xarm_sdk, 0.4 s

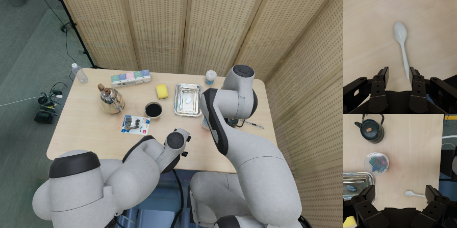R 329 -249 302, 0 -1 -100, -100 0 0, 85. L 201 -59 88, 17 -3 -98, -39 -92 -4, 36. Camera -96 -40 1092, 46 3 -89, 10 -99 2
right.set_servo_cartesian([329.0, -248.9, 302.2, 179.7, -0.6, -90.2])
right.set_gripper_position(849)
left.set_servo_cartesian([201.2, -58.8, 87.9, -177.8, -9.7, -23.5])
left.set_gripper_position(360)

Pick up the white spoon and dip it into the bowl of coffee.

left.set_servo_cartesian([199.2, -73.1, 63.7, -180.0, -9.5, -15.3])
